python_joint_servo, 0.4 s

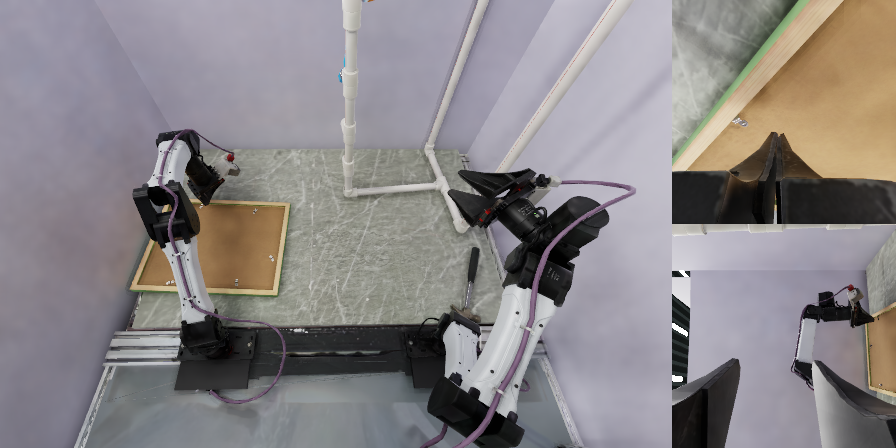R joints -33 43 58 -16 -63 89, 230 -256 422, 86 50 -1, -1 0 -100, 52. L joints 12 140 130 -80 7 64, 449 414 62, 4 -13 -99, -79 -61 5, 0. Camera -123 6 855, 52 -3 -86, -2 -100 2
right.servo_j([-0.579, 0.747, 1.006, -0.285, -1.103, 1.559])
right.gripper.move(0.052)
left.servo_j([0.208, 2.450, 2.267, -1.388, 0.125, 1.124])
left.gripper.move(0.000)

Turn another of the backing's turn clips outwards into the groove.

right.gripper.move(0.053)
left.servo_j([0.141, 2.363, 2.186, -1.313, 0.043, 0.653])
